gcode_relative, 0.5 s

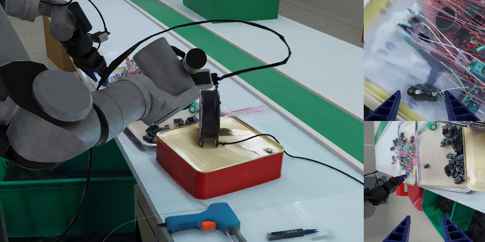R 374 -24 192, 26 87 -42, 3 -45 -89, 37. L 361 580 27, 47 33 -82, 58 -82 0, 50. Camera 61 -1053 603, 31 86 -41, 94 -34 0

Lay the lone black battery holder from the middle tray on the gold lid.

T1 G91 G1 X-0.3 Y1.0 Z-0.1 A0.0 B0.0 C0.2 S35.7
T2 G91 G1 X-1.8 Y-35.3 Z53.4 A-1.2 B1.5 C-2.4 S51.4
